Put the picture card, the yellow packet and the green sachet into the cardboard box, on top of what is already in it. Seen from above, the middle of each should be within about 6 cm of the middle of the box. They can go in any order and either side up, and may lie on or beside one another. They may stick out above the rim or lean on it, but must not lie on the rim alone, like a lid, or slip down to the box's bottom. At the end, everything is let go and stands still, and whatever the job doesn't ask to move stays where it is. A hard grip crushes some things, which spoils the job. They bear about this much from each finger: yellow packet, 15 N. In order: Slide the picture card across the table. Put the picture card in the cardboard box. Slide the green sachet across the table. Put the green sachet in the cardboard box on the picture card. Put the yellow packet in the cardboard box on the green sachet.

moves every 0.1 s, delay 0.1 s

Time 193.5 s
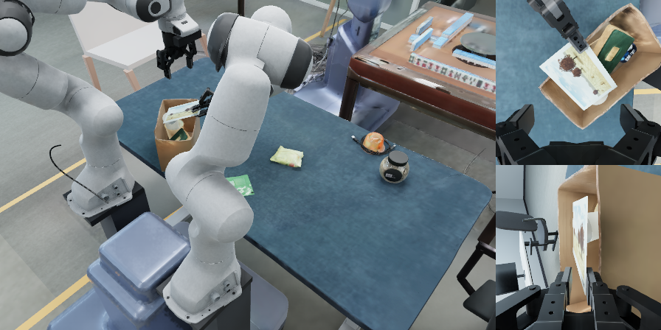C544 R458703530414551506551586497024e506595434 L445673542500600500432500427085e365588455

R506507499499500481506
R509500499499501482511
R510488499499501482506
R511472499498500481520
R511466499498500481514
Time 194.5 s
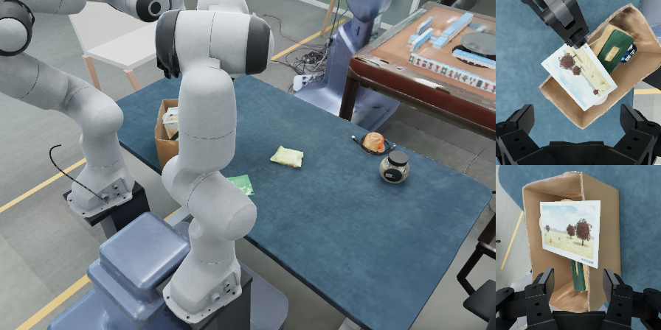C544 R464694530445583504583556494050e487585422 L445673542500600500432500427085e365588455

hold
hold
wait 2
R506509492498507498500
R512518482495514495500
R516524475495516492500
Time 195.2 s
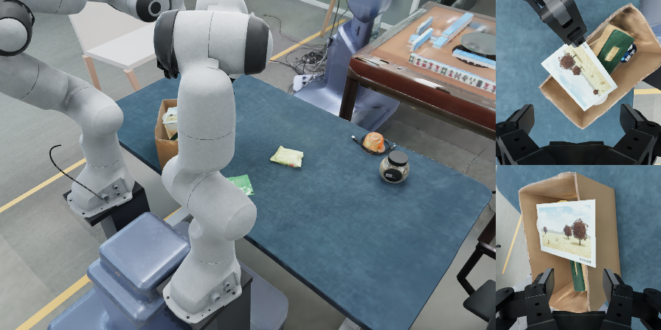C544 R467697527448585506583553484050e485584420 L445673542500600500432500427085e365588455

R514521477495516492500
R513519479495516493500
R514521478495516494500
R515521478495516493500
R514520478495516493500
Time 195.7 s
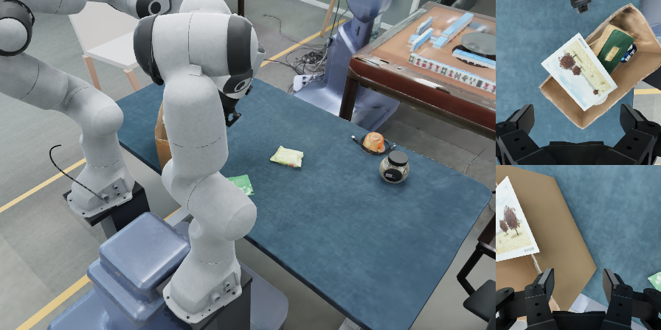C544 R475708514461592511579539453050e479582414 L445673542500600500432500427085e365588455

R514520478495516493505
R515520478495516493505
R515521478495516492505
R514520479495515492500
R515520478495515492500
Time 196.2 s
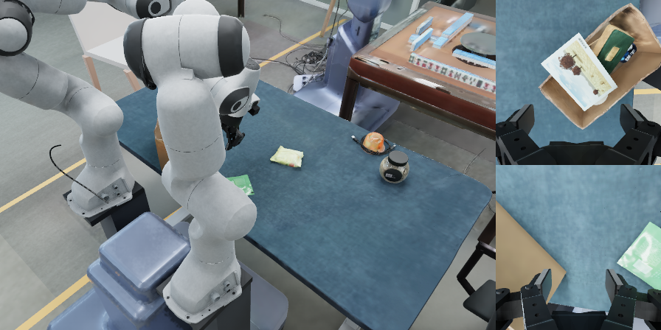C544 R482719503476597511565524428056e476582412 L445673542500600500432500427085e365588455

R516520478494516493500
R516521478494516493500
R515521479495516493500
R509513488498509495500
R508511489498507496500
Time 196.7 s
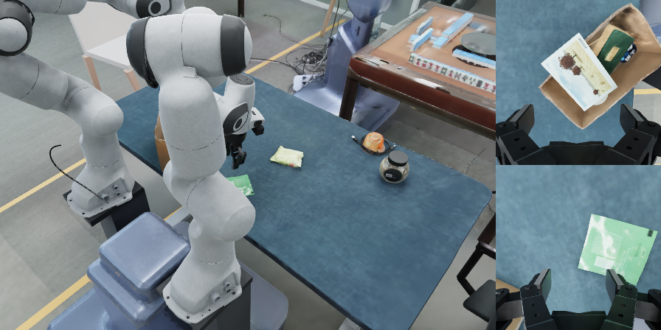C544 R490729492490599507546511412056e478582414 L445673542500600500432500427085e365588455

R508510490497510496500
R510514486496509496500
R505509493498505498500
R504505496499504498505
R504504495499505497505
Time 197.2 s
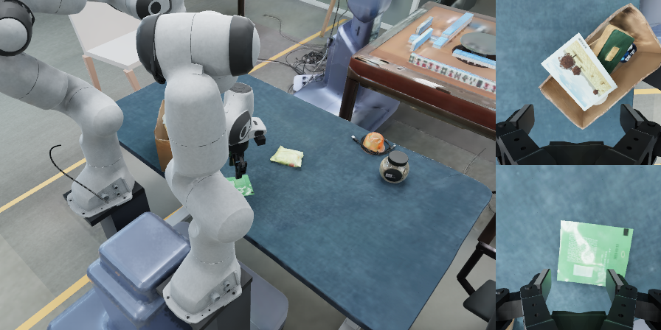C544 R493733487495600503533505406057e481582416 L445673542500600500432500427085e365588455

R505507493498505497500
R504506495498504498500
R504505497499503499500
R503504496499503499500
R503505495499503498500
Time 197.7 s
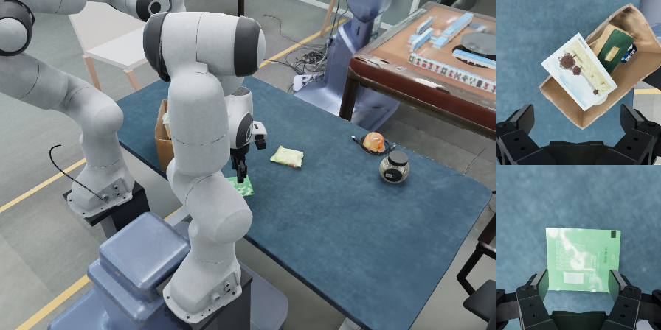C544 R495736484498600500526501403061e484583417 L445673542500600500432500427085e365588455

R503505496499503498500
R502503499
hold
hold
hold
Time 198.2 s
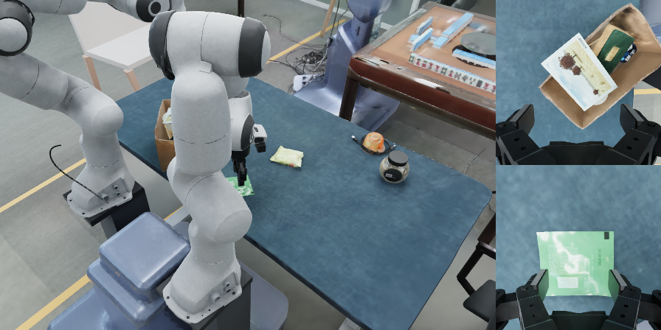C544 R496737483500600500523499403061e488584420 L445673542500600500432500427085e365588455

hold
R500512501500501500500
R499524502500502500500
R499526502
R501518502
R502505503
R498504501
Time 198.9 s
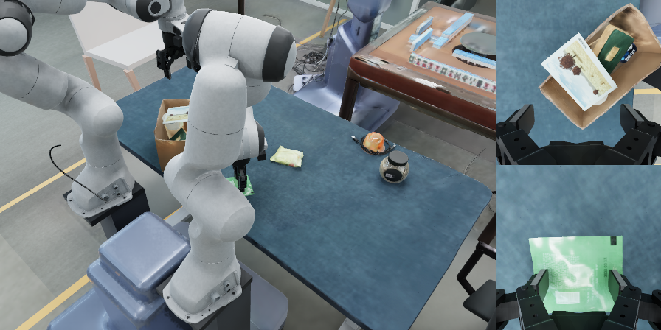C544 R495746484500600500522499402061e499588427 L445673542500600500432500427085e365588455

R500505499
R501505500
R501504499
R501504498
R502505495500499502500
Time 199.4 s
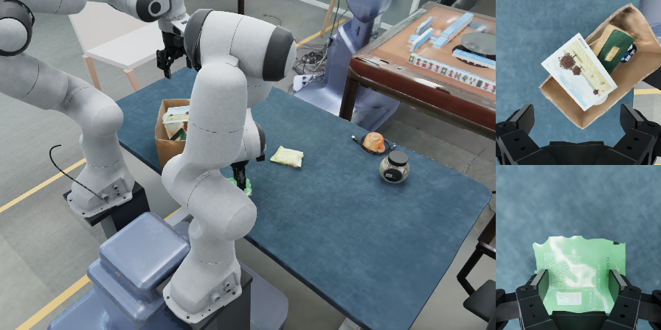C544 R495747484500600500522500402061e499589428 L445673542500600500432500427085e365588455

R503504492499498502500
R506504485498497503500
R507504480498496504500
R508504473497495505500
R509504469497495505500
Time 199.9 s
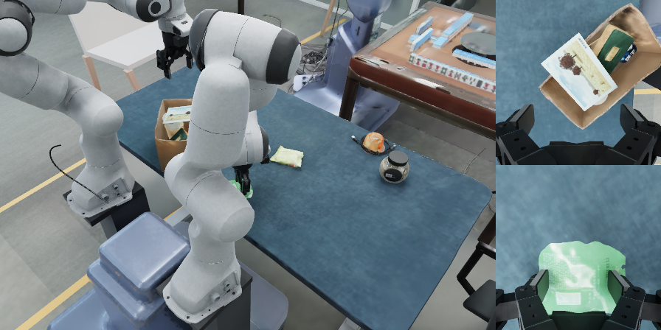C544 R498748479495600500528502404061e502589425 L445673542500600500432500427085e365588455

R511503464496493506500
R512502461496491507500
R513500463497492507500
R512500466497492506500
R511500466496491506500
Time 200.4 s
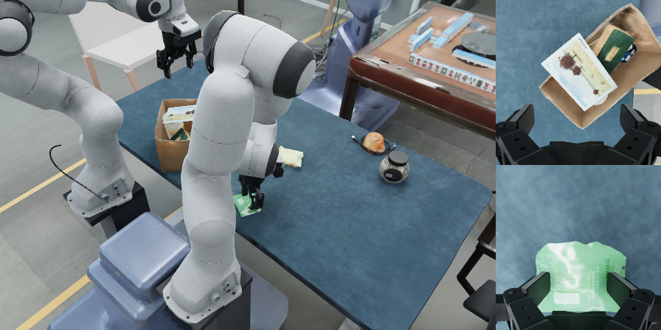C544 R504748462485599494542501409061e508587414 L445673542500600500432500427085e365588455

R512500466496492506500e510499475
R513499466496492507500e509499475
R512499466496491507500
R511499467496492506500
R512499467496492505500
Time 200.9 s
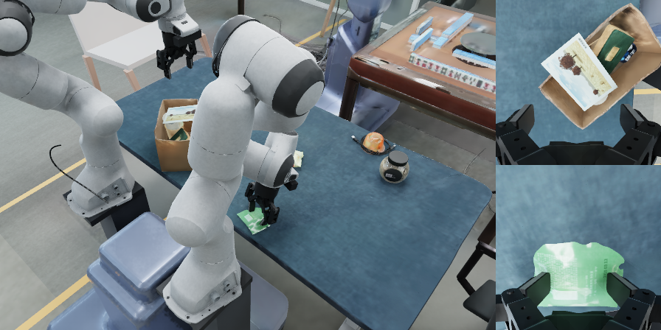C544 R511748445476596484555500417061e511587404 L445673542500600500432500427085e365588455

R512500465496491506500
R512500466495492506500
R513500467495492505500
R513499467495491505500
R513499467496492505500
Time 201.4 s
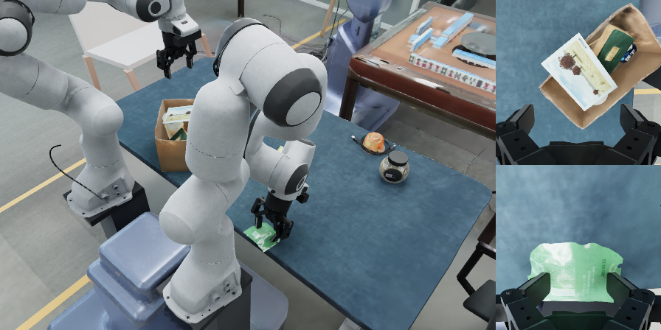C544 R517748428470591472568500427061e511586399 L445673542500600500432500427085e365588455

R512500471496493505500e505502489
R511500474496493504500
R505492486498496502500
R501484496
R501482495507501503500
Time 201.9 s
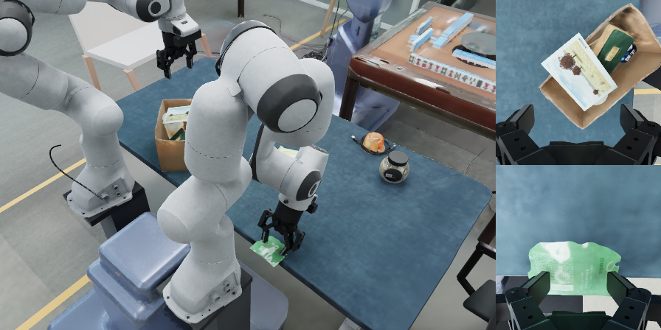C544 R521745418468588466574501432060e507586400 L445673542500600500432500427085e365588455

R501486492513503506500e433494555
R504489493521506509495e465498521
R506490491523506509495e488498499
R505492490521505509494
R504495490518504509500
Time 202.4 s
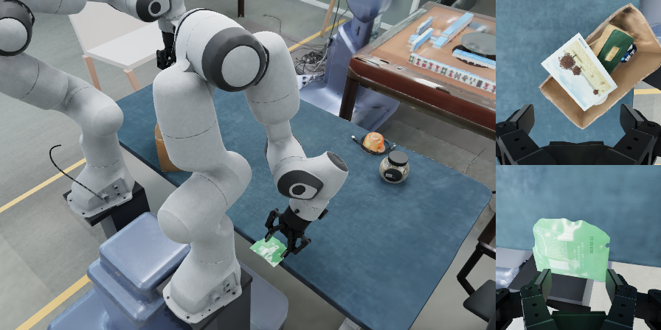C544 R523740413455589494567529432055e491582410 L445673542500600500432500427085e365588455

R505497492518505508495
R506498491518505508500
R504499490518504508500
R505500490517504508500
R506502489517504508495
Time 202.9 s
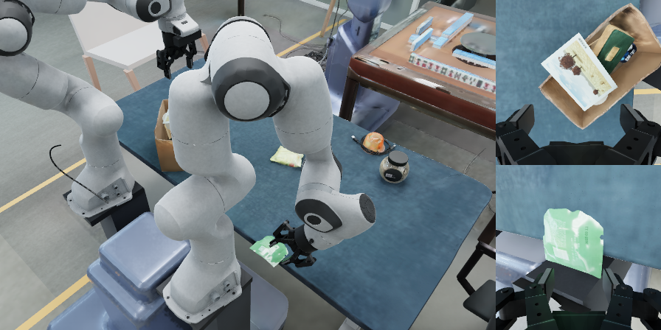C544 R525739408444579526555559441050e503584393 L445673542500600500432500427085e365588455

R505503488517504508495
R505504489516504507494
R505503490514503506500
R504503492511502505500
R503503494509501504500
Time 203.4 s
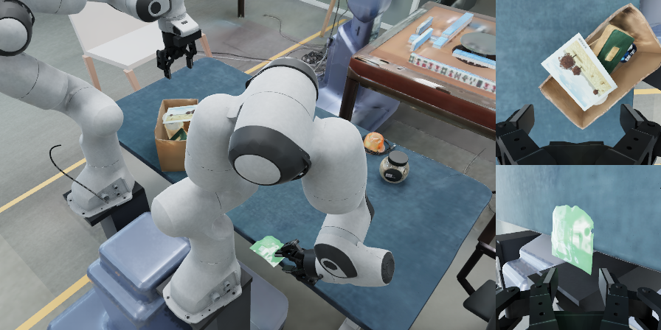C544 R527740403438562549544579456042e514593370 L445673542500600500432500427085e365588455

R502503494508502504500
R502503495508502504500
R503503494508502503500
R502502495506501503500
R500501497503500502500
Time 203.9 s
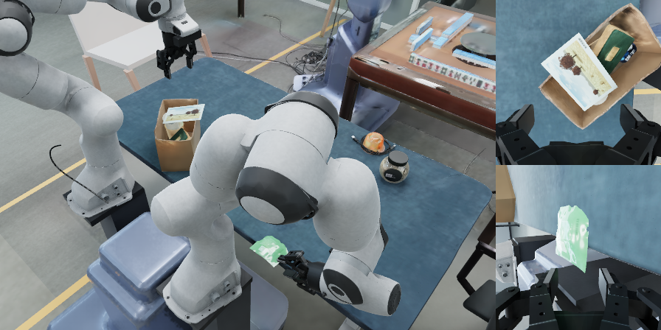C544 R527742400436550558537586466042e518599361 L445673542500600500432500427085e365588455

hold
Re502498505
Re501498505
hold
hold
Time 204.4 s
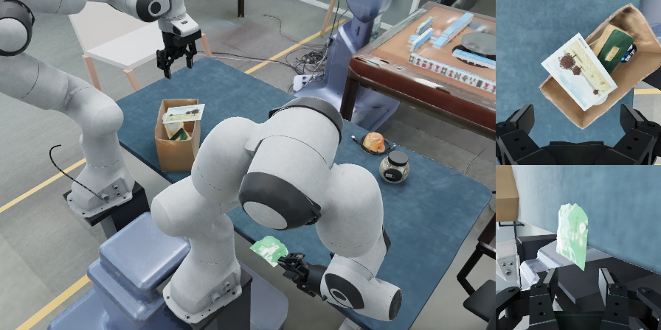C544 R528742400436550558537587467042e520601360 L445673542500600500432500427085e365588455

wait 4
R493505507
R486510514
R483514517
R485513515
R489510510499501499495
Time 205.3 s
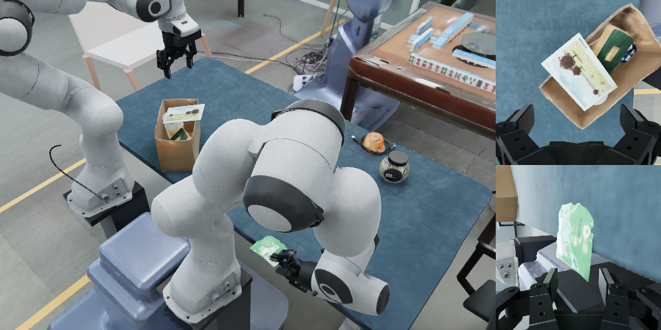C544 R521746406436549558537587467042e521602359 L445673542500600500432500427085e365588455

R490508509499500499495
R495504505500500500482
R501500501500500500486
R504492498500500500477
R502484499500500500486
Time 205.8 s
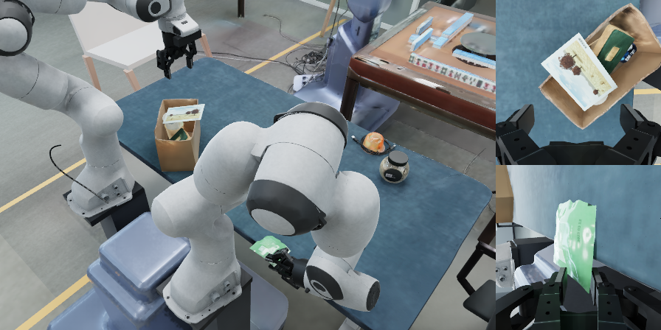C544 R519747408436550558537587466023e520601361 L445673542500600500432500427085e365588455

R498477503500500500477
R494475506500500500486
R494471510500499500490 L494500505
R499468512500497500500 L488500509
R502466514500496500500 L484500512
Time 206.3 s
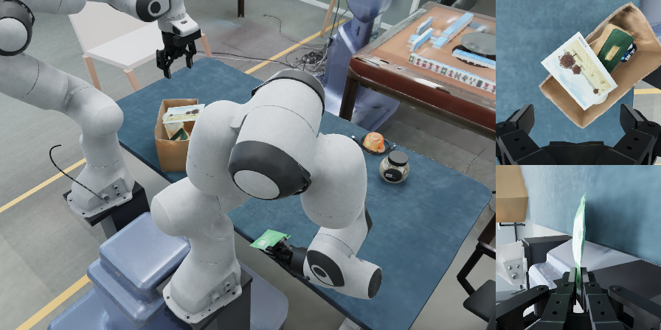C544 R518733411435550557538587467004e512592372 L443673544500600500432500427085e365588455

R494473519500496500500 L484500511
R485480524500497500496 L486500510
R480484527500497500496 L485500510
R489488518 L490500506
R490487517500498500496 L490500506
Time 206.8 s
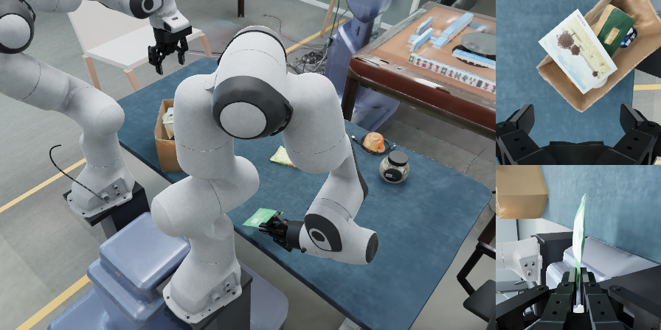C544 R512722422431550552540587470004e501584393 L437673550500600500432500427085e365588455

R487484521501498500496 L488500508
R481482526500496500496 L484500511
R487488519499496499496e471498534 L489500508
R488488519500498500496e473500524 L491499507
R488486521501499501496 L490500509
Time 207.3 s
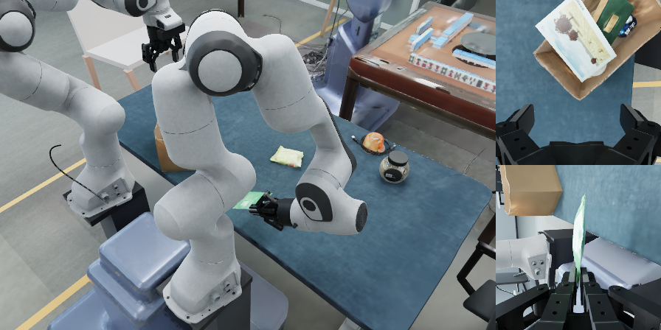C544 R506715433429549550541587473004e486582412 L431673553500600500432500427085e365588455

R482481525500497501496 L485500512
R487487519499496500496 L490500508
R487489518500498500496 L491500508
R487488521501499501496 L489500509
R482484527500496500496 L485500512
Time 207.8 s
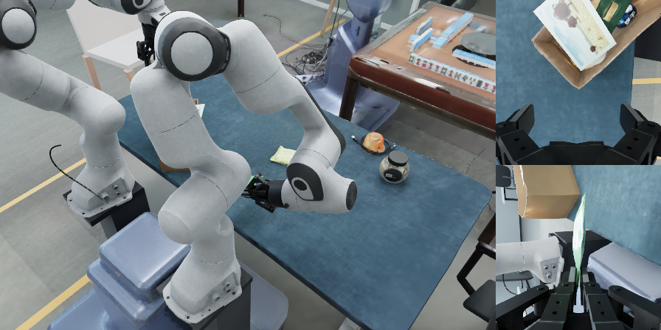C544 R498707444426547548541588476004e471585420 L425673558500600500432500427085e365588455

R487490519499497499496 L490500508
R488492519499498500496 L492500508
R486491521500498501496 L489501509
R481488529500496501496 L484500513
R487492520 L490500508
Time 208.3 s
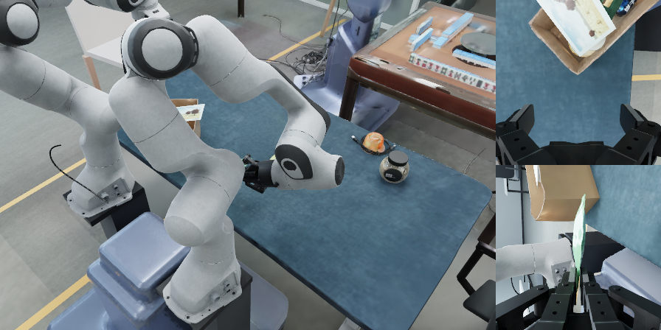C544 R490701456423548542543588479004e456589423 L419673562500600500432500427085e366587456

R489494518499499500496 L492500508
R487493522500498501496 L490501509
R480491531500496500496 L485500513
R487495521 L489500508
R490497518499498500496 L491500507
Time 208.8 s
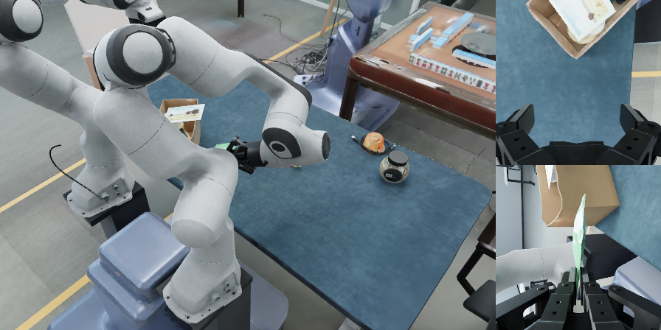C544 R483698468421548538545587481004e445592420 L414673567500600500432501427085e367587458

R487496522500498501496 L489500508
R481494532499496501496 L485500512
R487497521e498499493 L490500509
R489500519500498500496 L492501508
R488500524501498501496 L489500509
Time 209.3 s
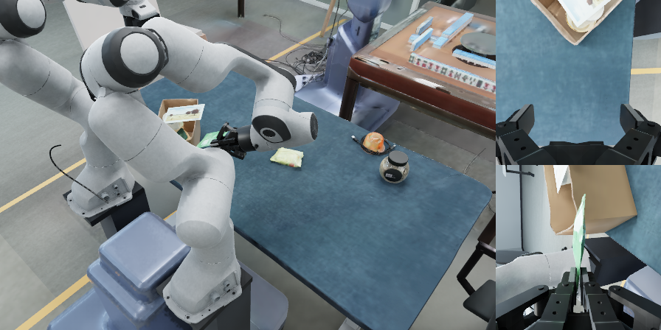C544 R477696479419547535544588483004e442593418 L409673570500600500432500427085e368586460

R481499532500496501496 L484500512
R488499523 L489500508
R489500520499499500496 L492500507
R487502524500498500496 L490500509
R481502533500496500496e520492504 L485500512
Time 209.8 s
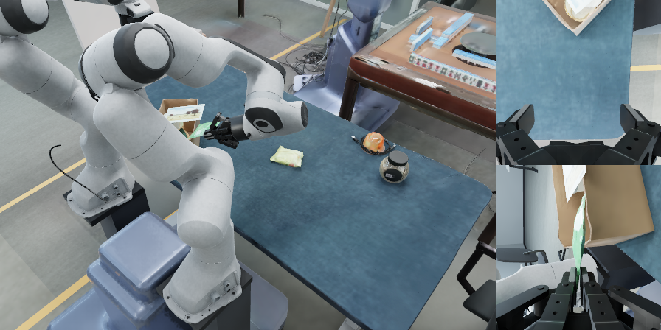C544 R469695492417547531545588487004e446591418 L403672575500600500432501427085e369585462

R488501524e518492503 L489501509
R490501521499498501496 L491500508
R487503524499497501496 L490500509
R481502534500496500496 L485500512
R489501525 L489501508
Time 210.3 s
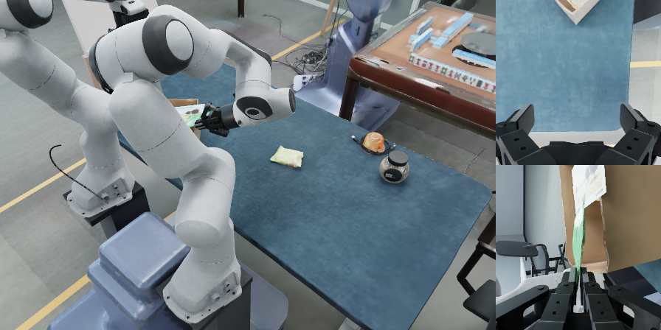C544 R460695507415547526545588490004e453589421 L397673580500600500432501427085e370584465

R490502521500499501496 L491500508
R486502525500498501496 L489500509
R482501533500496500496 L486500511
R488501524e503505515 L489500508
R492502518499498500496e498507514 L493500506
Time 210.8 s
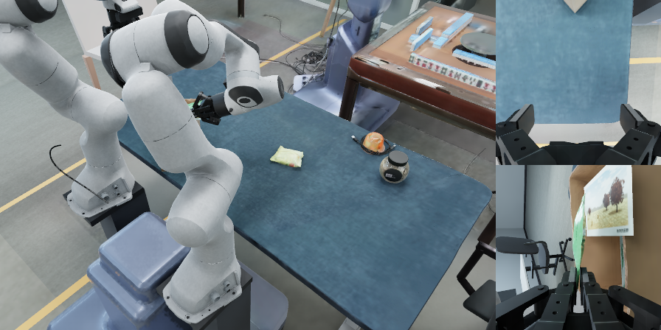C544 R453696519414546522546589492004e457590427 L392673584500600500432500427085e371583468

R493501515 L493500506
R491500517500498500496 L492501506
R492501513 L494500505
R494501510 L495500504
R497500509500499501496 L496500504
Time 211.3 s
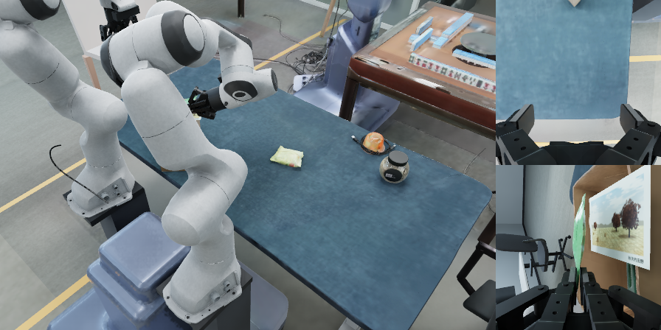C544 R450697526414546521546589493004e455593432 L389672586500600500432501427085e371583470

R497500508 L496501503
R497500507 L497500503
R496500506 L496500503
R496500507 L496500503
R498501506 L497501502
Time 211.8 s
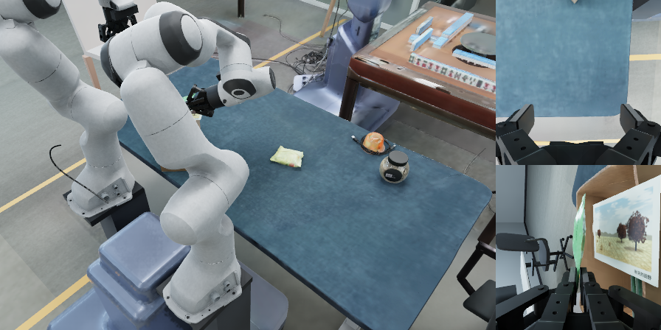C544 R448696529413546520545589494004e454594435 L388672587500600500432500427085e372583471

R499500503
hold
hold
hold
hold
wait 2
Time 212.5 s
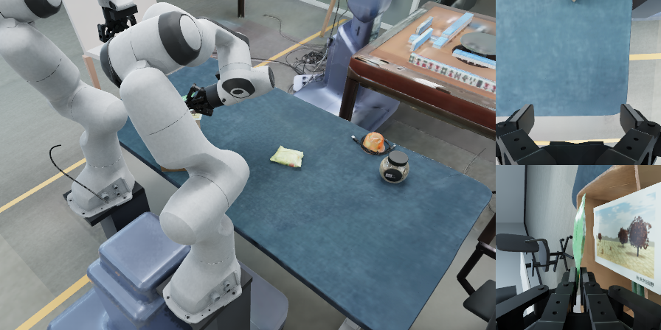C544 R448697530413546520545589493004e453596436 L387673588500600500432500427085e372583471

hold
R500512498500499500496
R500523497
R500523498
R500512501
R500501502499500495514
R501502501498500490509
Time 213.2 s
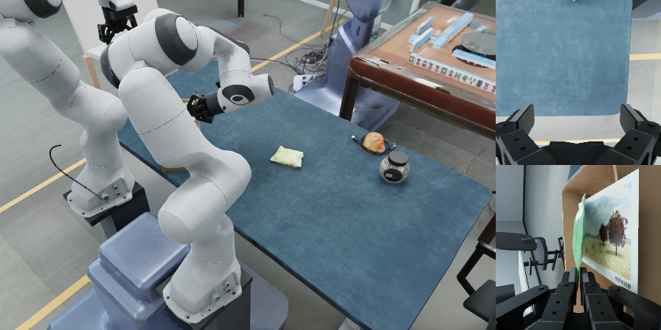C544 R448704529414548519547588493005e450598438 L387673588500600500432500427085e372583471

R498500500497500485519
R497498499496501483510
R502497498496501481515
R505497497497500482506
R508491497496500482511
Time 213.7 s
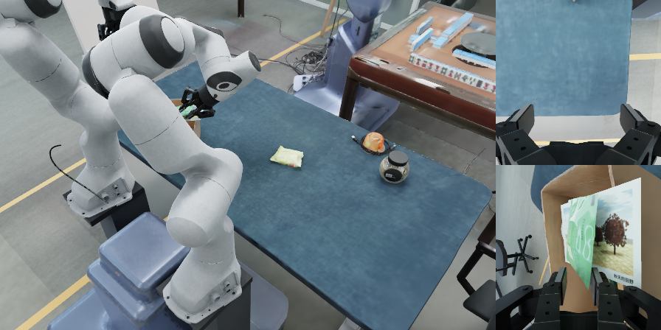C544 R448703529433573516572569488030e444596427 L387673588500600500432500427085e372583471

R510484497496501481506
R507471498496501481520
R505464496496501481514
R503478497498500489513
R501493498
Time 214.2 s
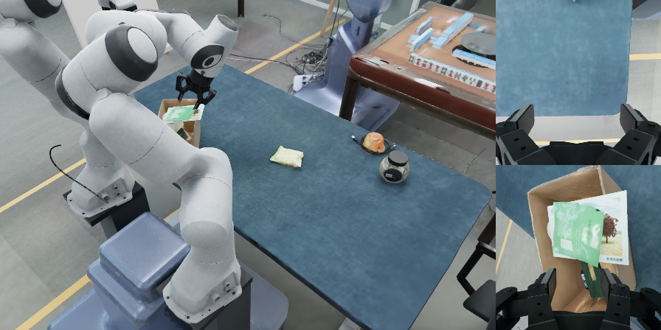C544 R451690528459590511589542484050e435597417 L387673588500600500432500427085e372583471

R504506498
R502501501
R497499501
hold
hold
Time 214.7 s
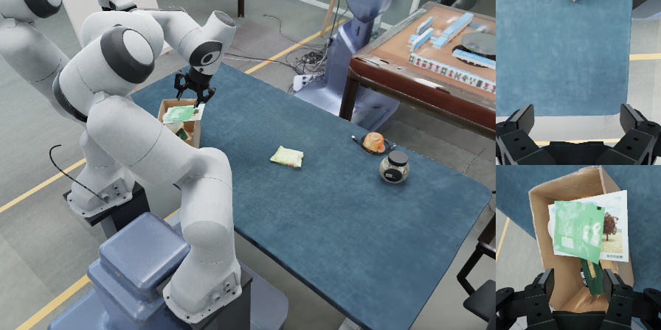C544 R452691528458590511589543484050e434597416 L387673588500600500432500427085e372583471

hold
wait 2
R514507499501494498500
R527513498502487497500
R528513498501489497500
R524511499501489498507
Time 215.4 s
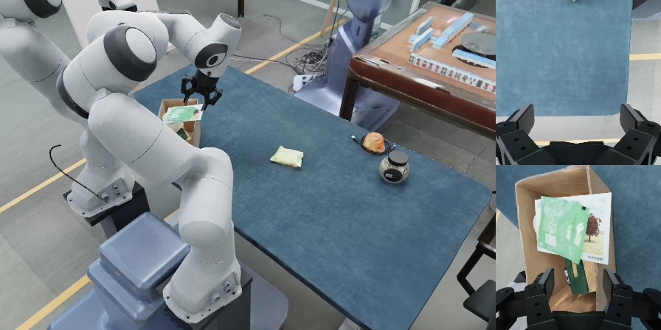C544 R461695527460591508591541496050e436597420 L387673588500600500432500427085e372583471

R524512498502487496507
R523513499501490496505
R526512499501489497500
R526513499502486496500
R523512498501489497500
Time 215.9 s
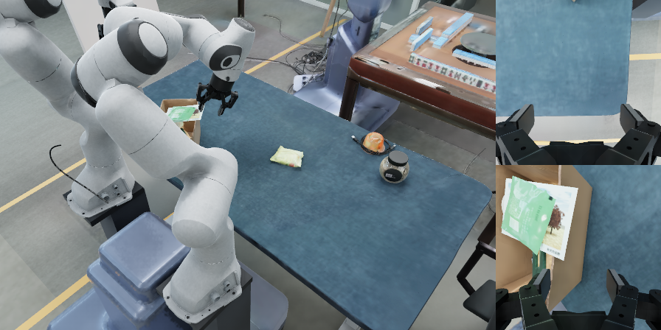C544 R474702526466594503592533518057e440598427 L387673588500600500432500427085e372583471

R525512498501489497506e512499512
R526513498502486496506
R523512500502490497500
R524512498502490497500
R526513499502486496500
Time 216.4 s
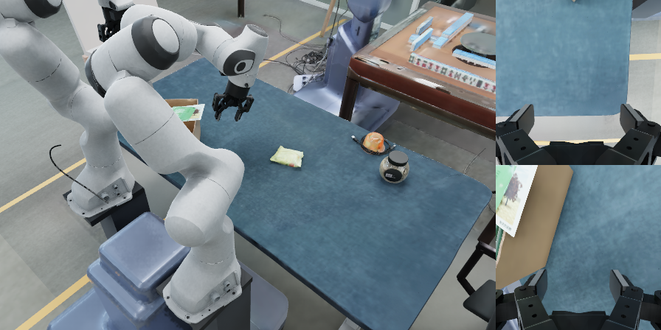C544 R487708525471596499588527538063e444599434 L387673588500600500432500427085e372583471

R524512499501489496500
R526512499501489497506
R527512499502486496506
R523513499502490496500
R525513498502490497500
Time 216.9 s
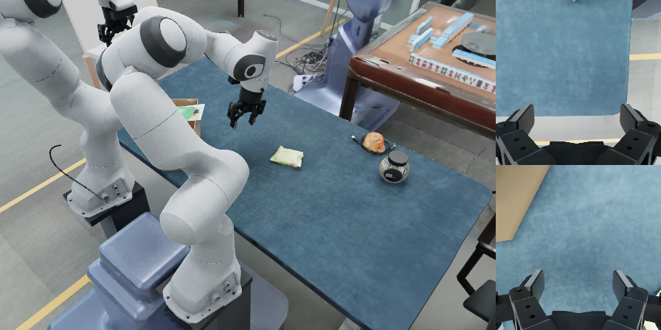C544 R501715523478598496580520557069e447601441 L387673588500600500432500427085e372583471

R526513500502486496500
R525512499501489496500
R525512499502489497507
R525512500503486497507
R524512499502490497505
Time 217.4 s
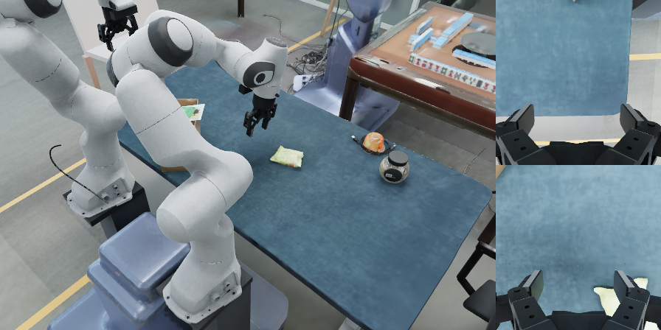C544 R514721522486599496565512575076e451604447 L387673588500600500432500427085e372583471

R525513499501490496500
R526512501502486496500e518499508
R524512499502489496500e522495506
R525512499502490497506
R522509500502488497506
